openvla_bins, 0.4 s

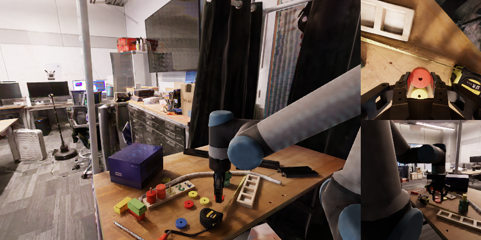R 140 268 653, 3 97 24, -29 24 -93, 33. Camera 471, -3 -97 -24

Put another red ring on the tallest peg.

68 85 122 127 82 118 1
